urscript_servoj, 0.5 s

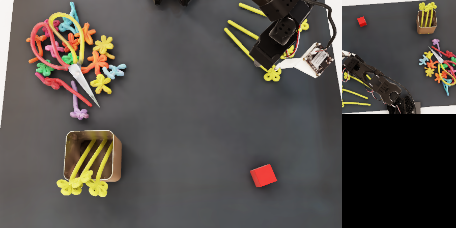R joints -53 25 1 66 88, 130 182 11, 0 -2 -100, 75 -66 1, 3. Camera 385 14 561, -24 -1 -97, -4 100 0
servoj([-0.9163, 0.4369, 0.0167, 1.1545, 1.5420])
rq_move(248)

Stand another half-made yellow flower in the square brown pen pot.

servoj([-0.8689, 0.1537, 0.0922, 1.1813, 1.5419])
rq_move(254)
